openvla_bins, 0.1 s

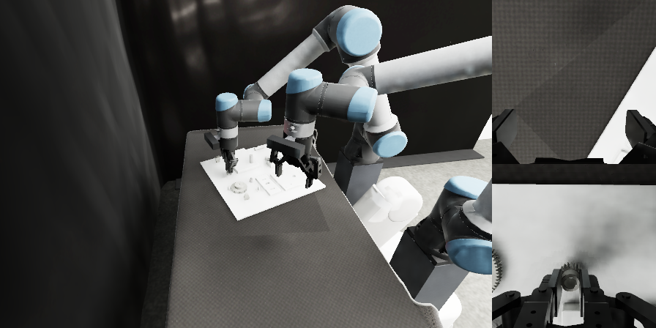R -68 15 1114, 0 82 57, -46 -51 73, 14. L 134 44 785, 1 82 58, -81 -33 49, 85. Camera 696, -1 -82 -57

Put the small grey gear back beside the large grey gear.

128 128 128 128 128 128 9 128 128 128 128 128 128 254
